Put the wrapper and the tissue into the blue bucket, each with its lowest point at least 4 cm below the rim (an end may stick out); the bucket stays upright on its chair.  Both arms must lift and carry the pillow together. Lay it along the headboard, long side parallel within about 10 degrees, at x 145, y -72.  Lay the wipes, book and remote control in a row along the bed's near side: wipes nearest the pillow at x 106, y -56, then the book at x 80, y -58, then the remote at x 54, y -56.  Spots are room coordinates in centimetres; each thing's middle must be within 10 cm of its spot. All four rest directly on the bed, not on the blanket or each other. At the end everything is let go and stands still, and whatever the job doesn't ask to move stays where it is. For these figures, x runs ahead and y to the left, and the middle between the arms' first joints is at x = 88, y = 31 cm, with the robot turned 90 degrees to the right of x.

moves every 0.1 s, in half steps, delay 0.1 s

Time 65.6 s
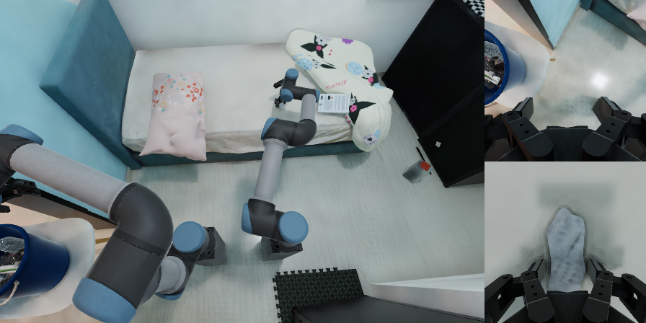C562 R562808525492599508582502557057 L319674305493599511582500557085

R502494499
R503494501
R503492501
R503494503
hold
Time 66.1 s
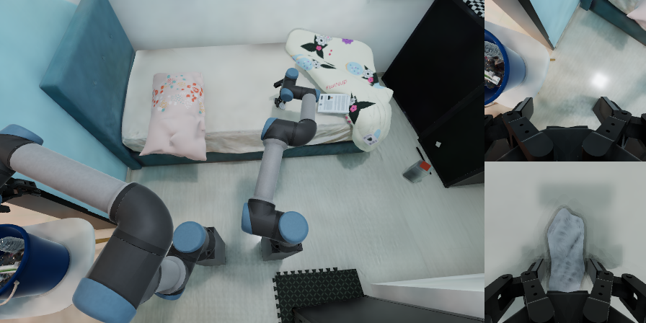C562 R562808525492599508582502557057 L319674305493599511582500557085

R503496501
hold
hold
hold
hold
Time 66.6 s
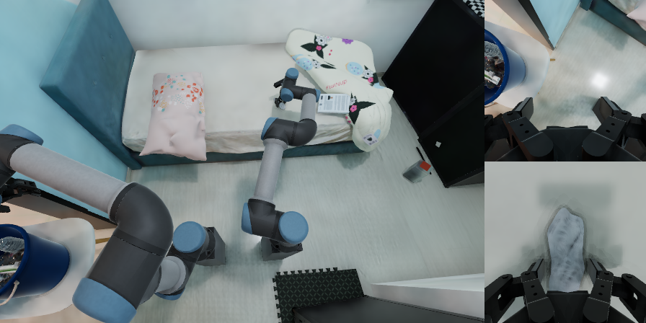C562 R562807525492599508582502557057 L319674305493599511582500557085

hold
R501496502
R501494502
R500494500
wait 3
R500498500500500500460
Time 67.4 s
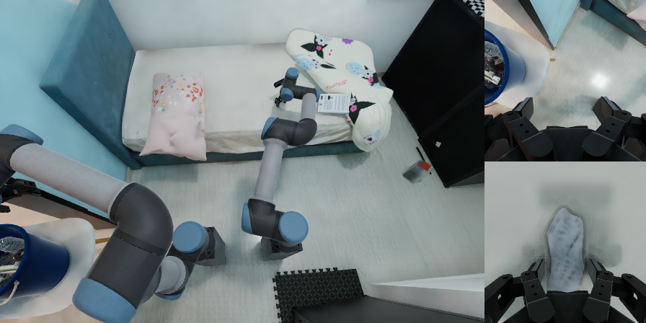C562 R562807525492599508582502557057 L319674305493599511582500557085

R500498500500500500460
R500498500500500500460
R500498500500500500460
R500500500500500500472
R500502500500500500484
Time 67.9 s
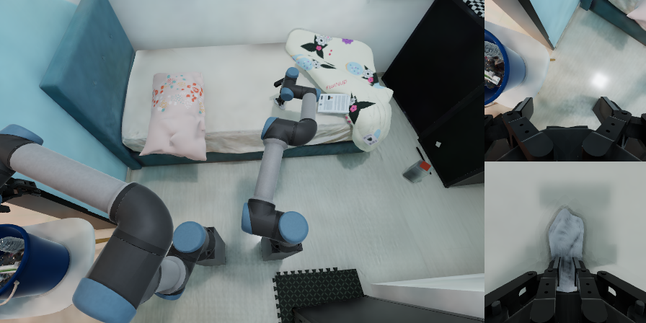C562 R562806525492599509582502557012 L319674305493599511582500557085

R500504500500500500493
R500504500500500500492
R500504500500500500493
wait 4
R499502498
R499498498
R499496498
R499494498
R499494498
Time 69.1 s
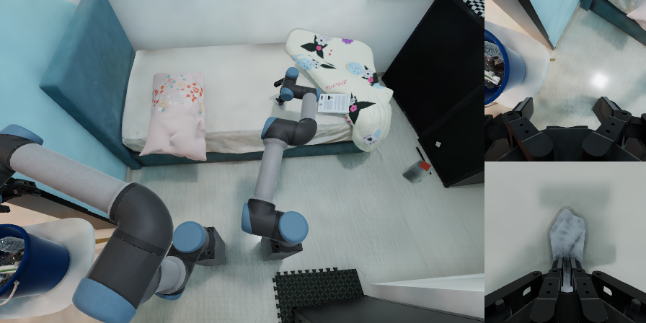C562 R562806525492599509582502557007 L319674305493599511582500557085

R500494500
R500494500
R500494500
hold
R501496502
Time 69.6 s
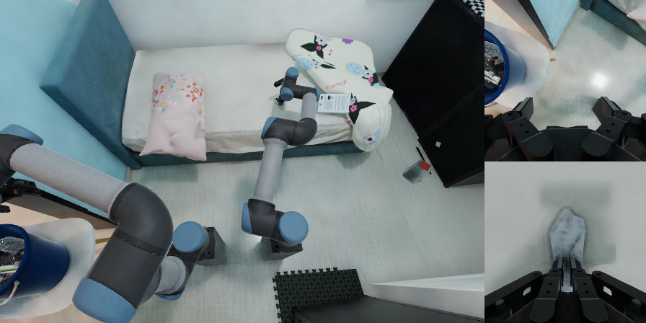C562 R562806525492599508582502557007 L319674305493599511582500557085

R501496502
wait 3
R500492500
R500484500
R500480500
R500482500
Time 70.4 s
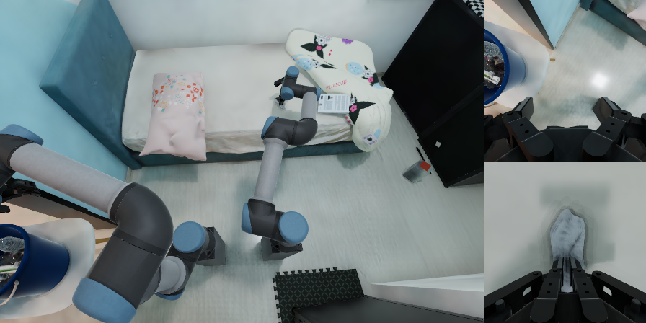C562 R562804525492599509582502557007 L319674305493599511582500557085

R500480500
R500476500
R500468500
R500464500
R499476498
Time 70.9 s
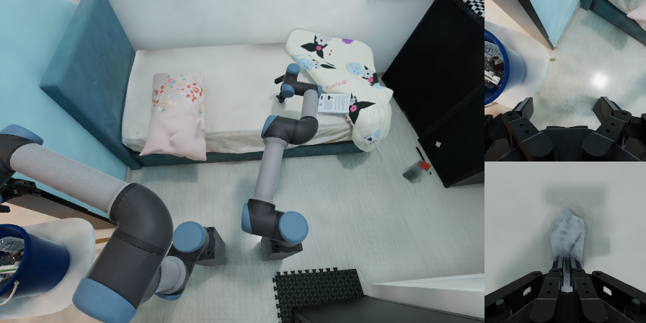C562 R562799525492599509582502557007 L319674305493599511582500557085

R499490498
hold
hold
hold
R489496500501496502493
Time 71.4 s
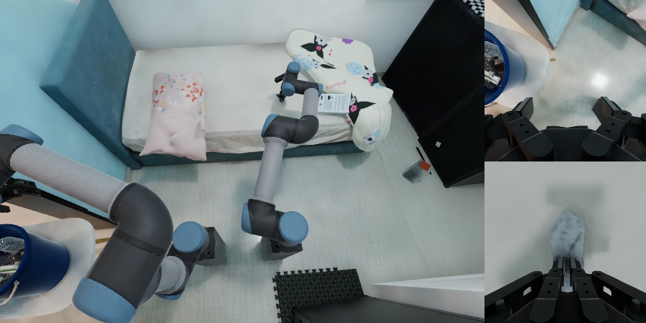C562 R562797525492599509582502557007 L319674305493599511582500557085

R461488494500486504493
R418478483502470510494
R375466468504454516500
R343458451506442521500
R500500500500500500500
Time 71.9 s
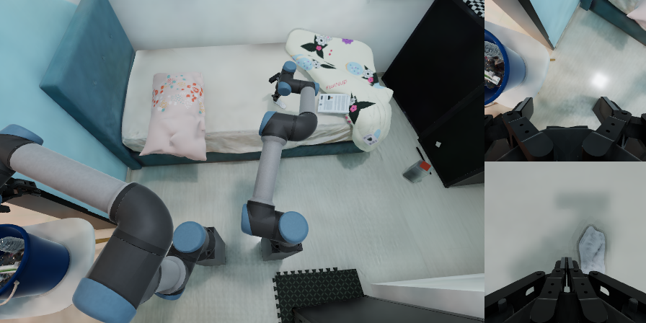C562 R547792521483598507569506572001 L319674305493599511582500557085

R500500500500500500499
R523506510501508497499
R455492484500484506499
R494500502
R496504500
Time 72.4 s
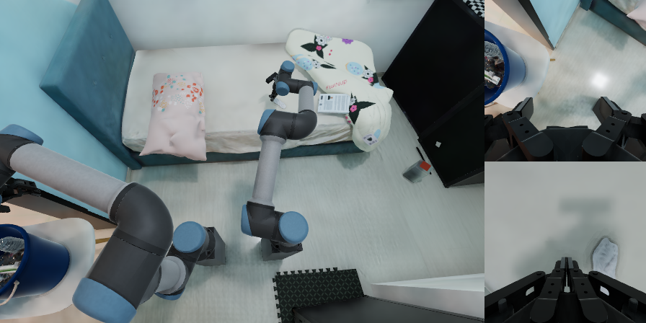C562 R544790520481598507566507575001 L319674305493599511582500557085

R495508498
R496506500
R496506500
R496506500
R497504499
R497504499
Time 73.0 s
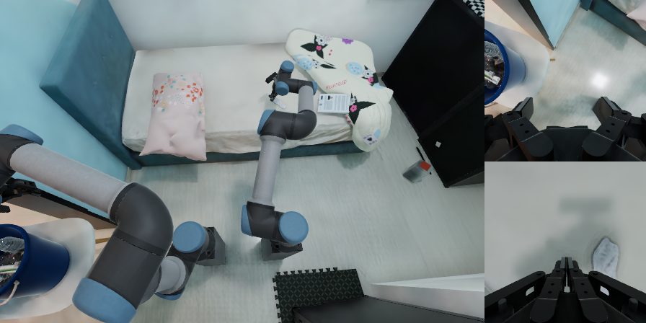C562 R544791520481598507566507575001 L319674305493599511582500557085

hold
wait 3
R510506504501500497519
R519510510500502496519
R527514515502504495519
R524510512501504497508
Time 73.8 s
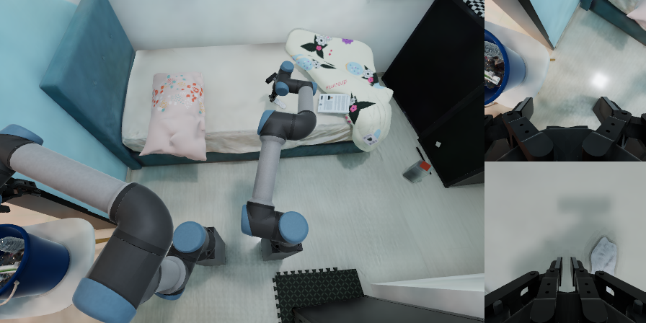C562 R545792521483598507566506575016 L319674305493599511582500557085

R526510511501504497520
R529510512500504496520
R535512516501504493519
R529508512502504495508
R526508511500504496520
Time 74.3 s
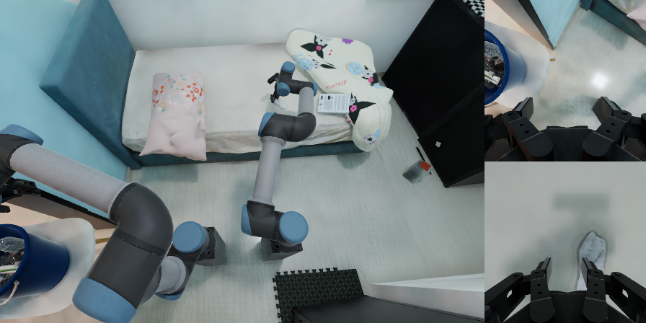C562 R550795524486599509568503573040 L319674305493599511582500557085

R525510509501504497520
R529510512500504496520
R528508510501504497508
R523504508
R519508505
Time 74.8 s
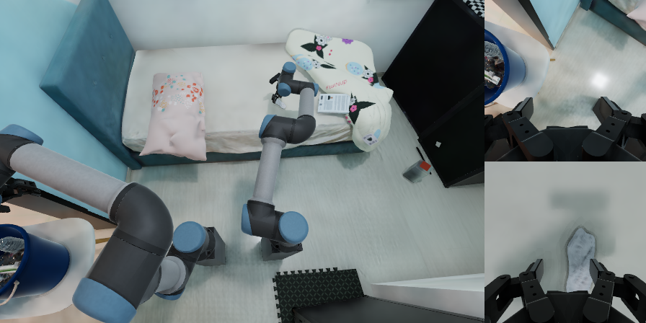C562 R554797526489599509570501571060 L319674305493599511582500557085

R515512505
R515514505
R514512503
R514510503
R512508504
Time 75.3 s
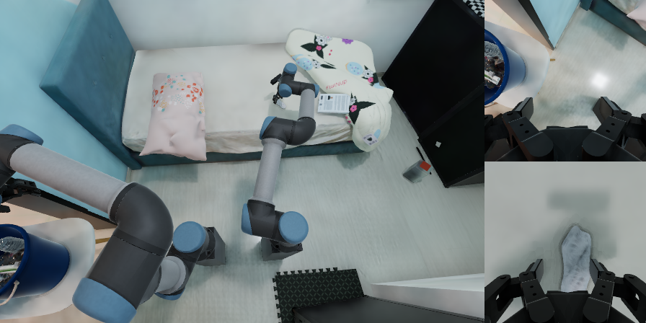C562 R556800527489599510570501571060 L319674305493599511582500557085

R512508504501500497500
R512508502
R512508502
R510506503
R510504503
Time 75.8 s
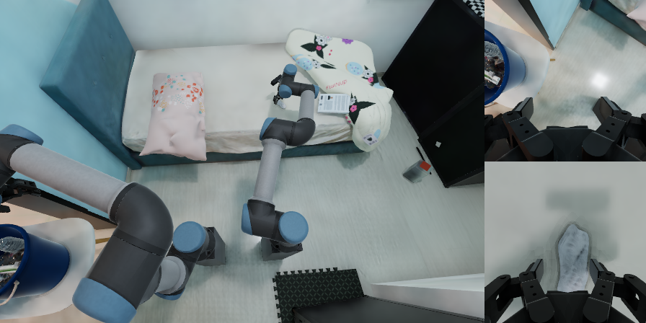C562 R557802528490599510570500571060 L319674305493599511582500557085

R510504503
R509504501
R510504503
R511504500
R512504502
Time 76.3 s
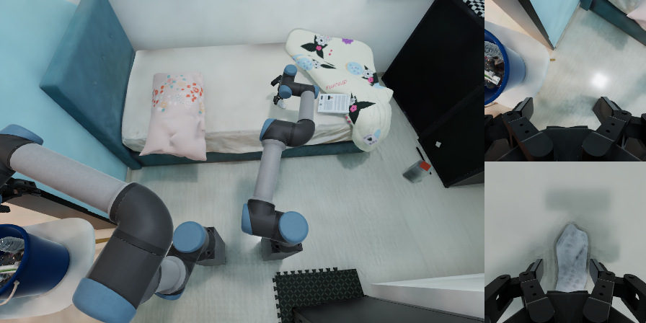C562 R558803528490599510570500571060 L319674305493599511582500557085

R511504500
R510500504
R510502503
R510502503
R509502501
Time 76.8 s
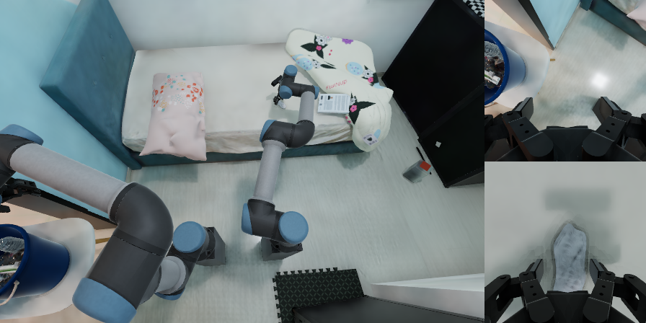C562 R558804528490599510570500571060 L319674305493599511582500557085

R509502501
R509502501
R509500501
R509498501
R508498499
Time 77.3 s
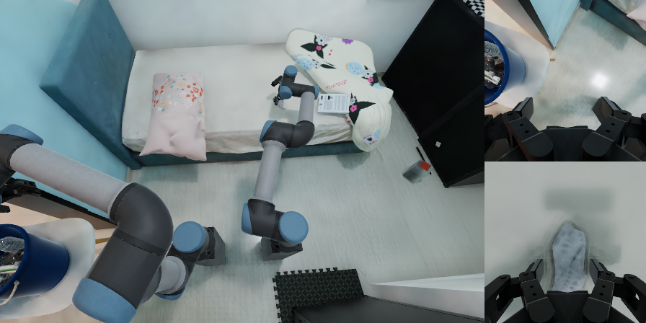C562 R559805529490599510570500571060 L319674305493599511582500557085

R508498499
R506498500
R503494503
R501496502
hold
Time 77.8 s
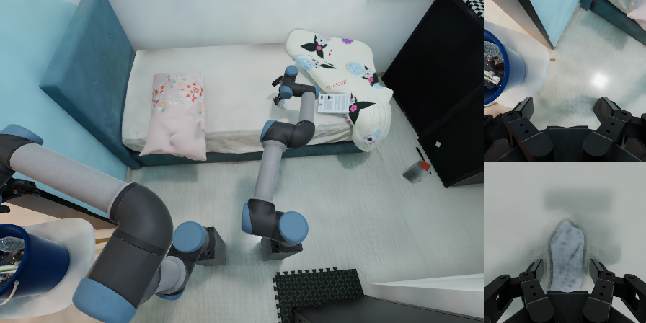C562 R560805529490599510570500571060 L319674305493599511582500557085

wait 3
R504504500500498500500
R509508501500494500500
R509516501
R504520500
R499518498500500500487
R499510498500500500487
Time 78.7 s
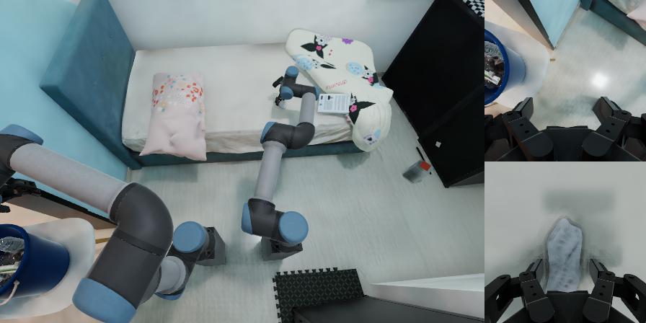C562 R561807529490599510569500573060 L319674305493599511582500557085

R499506498498500501488
hold
hold
R499504498
hold
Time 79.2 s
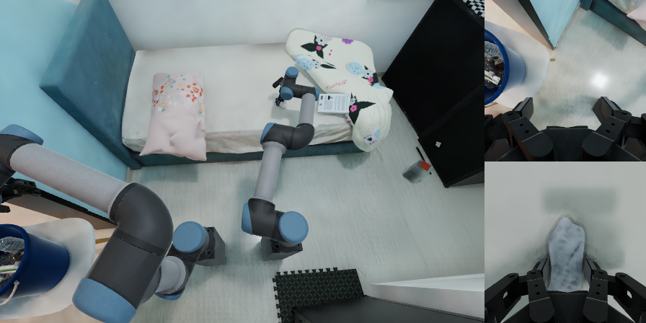C562 R561808529490599509569500573047 L319674305493599511582500557085

hold
hold
hold
R493502488
R486504480
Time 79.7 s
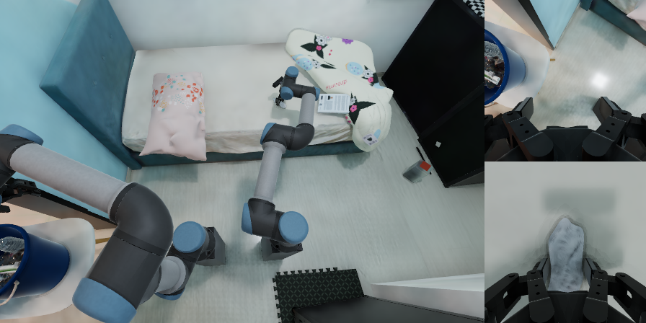C562 R561808529490599509569500573047 L319674305493599511582500557085

R482500477499500498500
R479498480
R478496477
R478496478499498498500
R477496479
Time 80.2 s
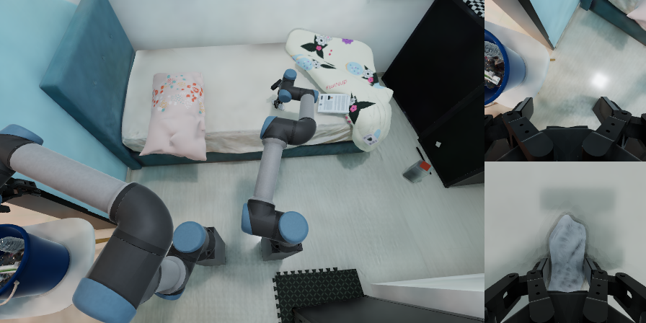C562 R557808523490599509569500573047 L319674305493599511582500557085

R476496477
R473496474
R473496474499498498500
R474496478
R475496475
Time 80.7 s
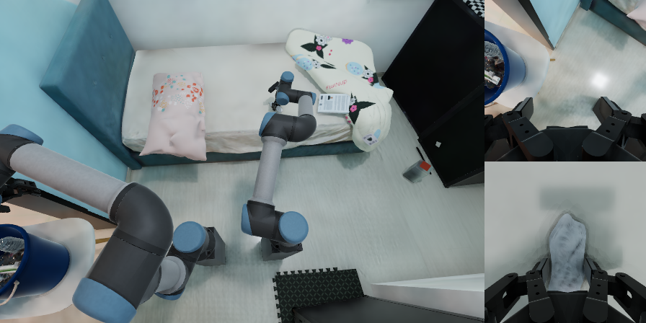C562 R554808518491599508568500573047 L319674305493599511582500557085

R475496475500498500500
R472496472
R473496474497498499500
R473496476
R475496475
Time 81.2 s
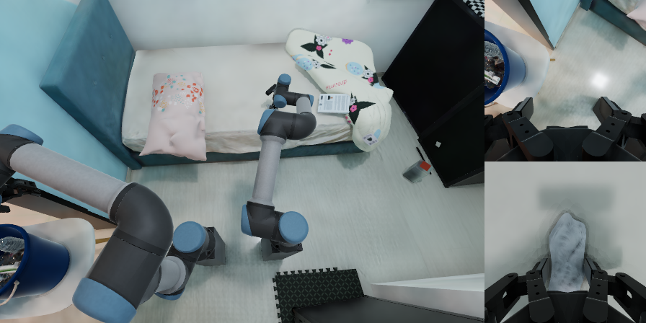C562 R549808512492599507567500574047 L319674305493599511582500557085

R474494474500498500500
R472496472
R473496474499496498500
R474496478
R475496475
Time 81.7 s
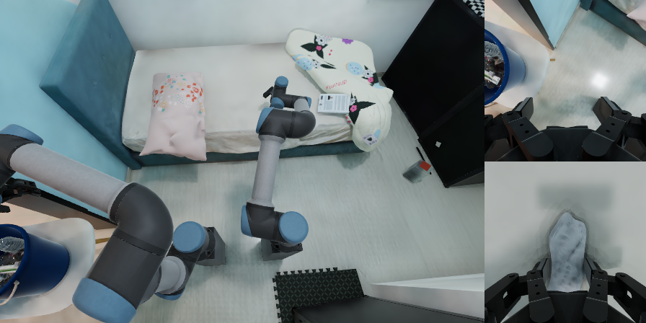C562 R545808507492599507566500575047 L319674305493599511582500557085

R475494475
R472494472
R472494472
R475494475500498500500
R476494477
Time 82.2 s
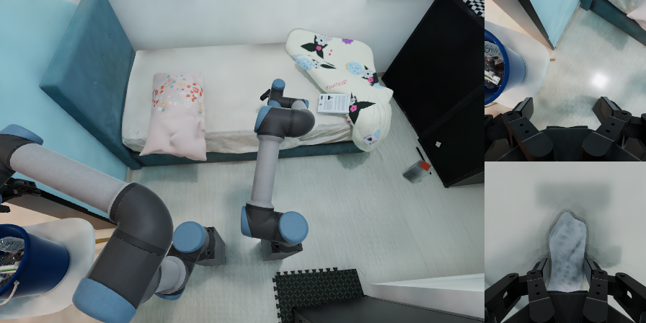C562 R540808501492600506566500575047 L319674305493599511582500557085

R476494477499496498500
R473494476
R475494475
R477494479
R483494483
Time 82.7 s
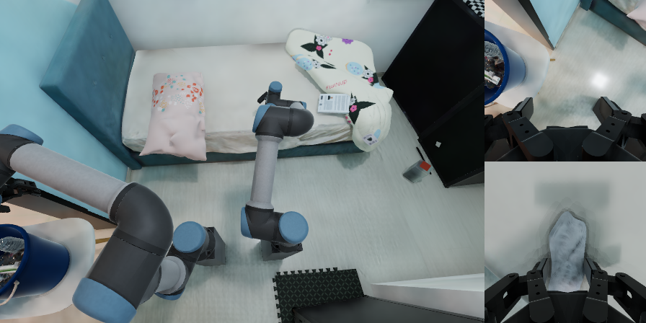C562 R536808495493600505565501576047 L319674305493599511582500557085

R484494487502504499500
R484494487500508500500
R482494488500510500500
R484494487500510500500
R485494489502510499500
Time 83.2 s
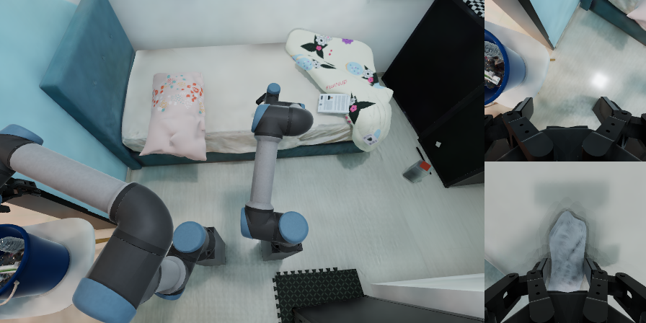C562 R534808492493600505568501573047 L319674305493599511582500557085

R488494492502506499500
R489494494500504500500
R491494493500504500500
R488494492500506500500
R488494492502506499500
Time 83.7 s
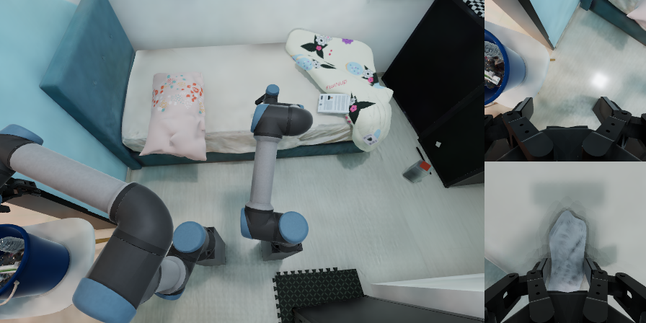C562 R532808490493600506572501569047 L319674305493599511582500557085

R489494494500506500500
R491494495500506500500
R491494495
R491494495501504497500
R490494496
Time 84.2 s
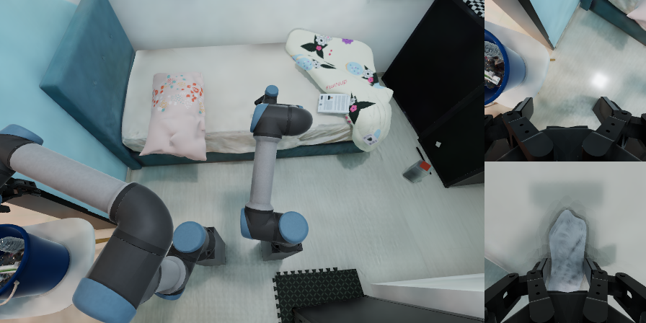C562 R531808489494600506575501566047 L319674305493599511582500557085

R490494496502504499500
R492494497
R492494497500518500500
R493494499500532500500
R493494499500544500500
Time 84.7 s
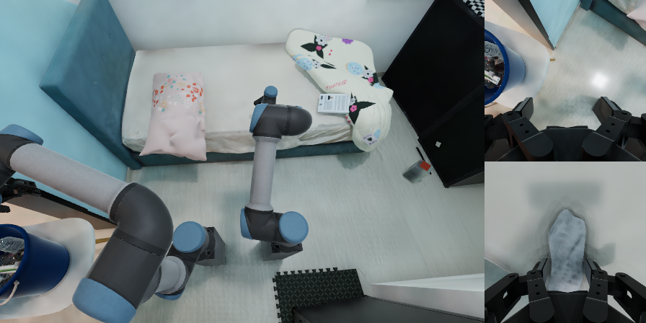C562 R530808488494600507580500560047 L319674305493599511582500557085

R493494499500542500500
R490494497500542500500
R490494497500542500500
R492494497502542499500
R493494499502542499500
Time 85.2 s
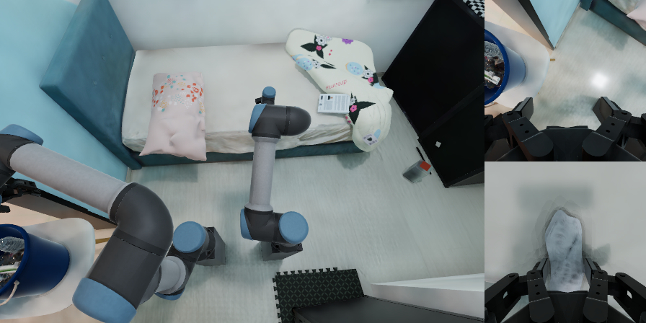C562 R529808487497600508595501530047 L319674305493599511582500557085

R493494499502526499500
R494494500500512500500
R496494500
R496494500
R496494500
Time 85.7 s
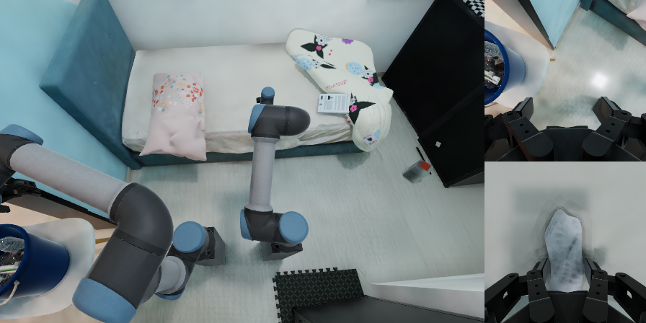C562 R529808487498600508599501515047 L319674305493599511582500557085

R496494501
R496496501
hold
hold
hold
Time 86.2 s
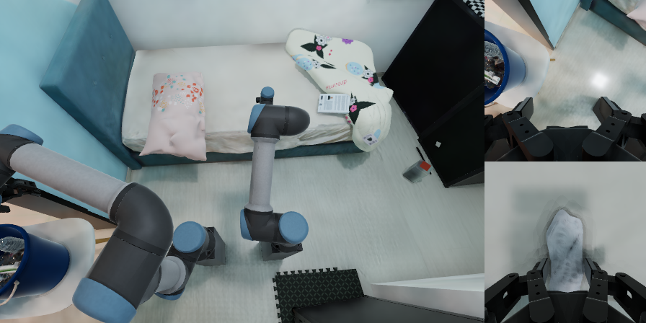C562 R528808487498600509599501515047 L319674305493599511582500557085

hold
R500498500500500500509
R500498500500500500509
R500500500500500500509
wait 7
R503502492500490500506
R506500487500482500506
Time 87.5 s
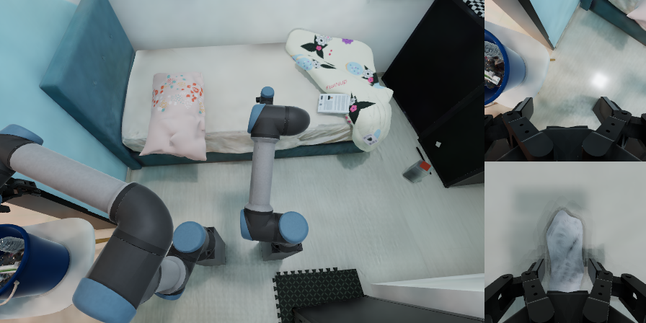C562 R528807487498600509599500516056 L319674305493599511582500557085

R508500482500476500506
R506498489500484500500
R507498491500492500500
R507496491
R508496488
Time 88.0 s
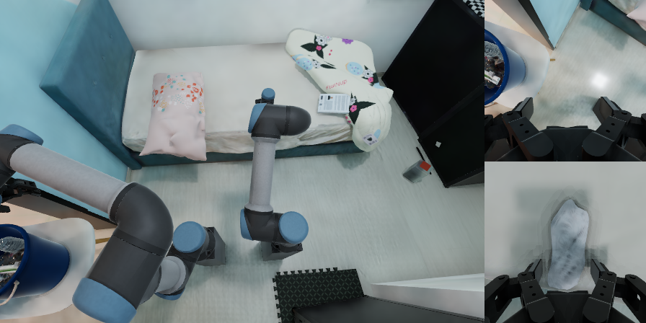C562 R529808484497600508596500528062 L319674305493599511582500557085

R509496490
R510496492
R509496494
R509496494
R507496495
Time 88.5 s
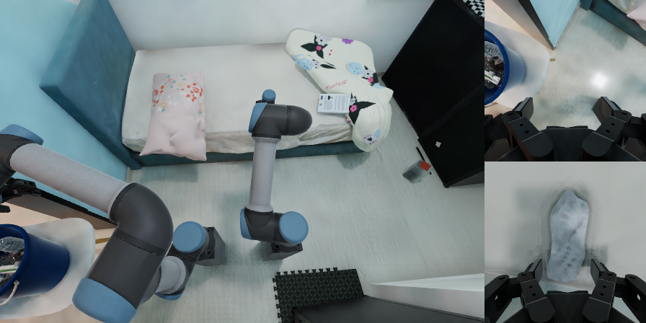C562 R530808482497600508596500528062 L319674305493599511582500557085

R509496494
R507496495
R507496497
R507496497
R507494497
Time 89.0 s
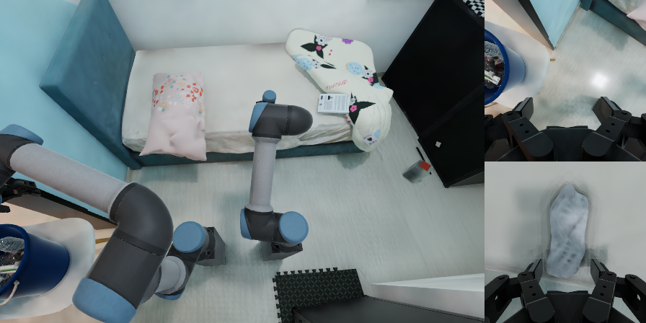C562 R530808480497600508596500528062 L319674305493599511582500557085

R507494495
R507496497
R507496497
R507496497
R505496496
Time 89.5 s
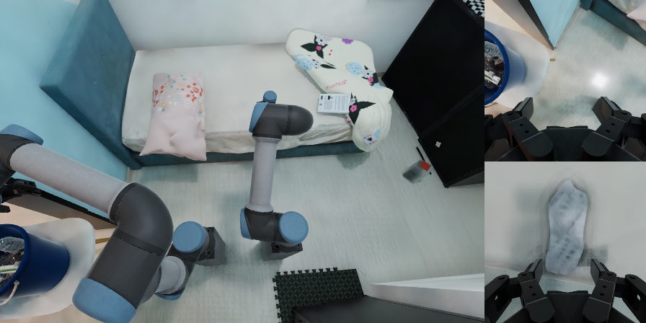C562 R531808479497600508596500528062 L319674305493599511582500557085

R507498495
R506496498
R506496500
R505496502
R505496502
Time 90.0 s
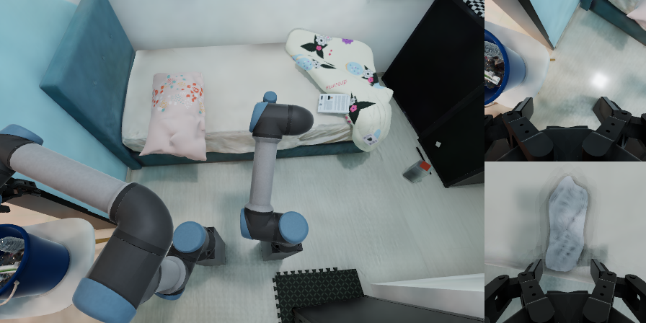C562 R531808478497600508596500528062 L319674305493599511582500557085

R503496503
R503498501
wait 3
R500502500
hold
R500504500
R500506500
R500506500
R500508500
R499510498
R499512498
R499512498
R499512498
R499512498
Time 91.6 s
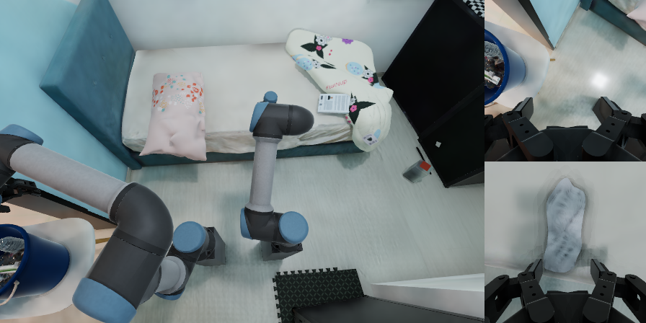C562 R532808479497600509596500527062 L319674305493599511582500557085

R499514498
R499512498
R500508500
R500500500
hold
R499498498
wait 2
R501494497
R500490496
R502490488503504501500
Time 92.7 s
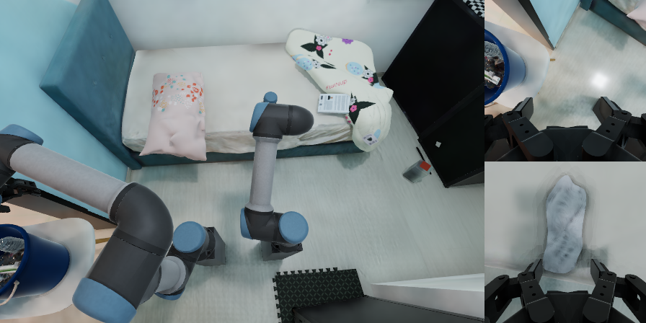C562 R532809478497600508596500527062 L319674305493599511582500557085

R502492482504506500500
R503494480504508500500
R502494484504508500500
R501496487504508500500
R501496487504508500500
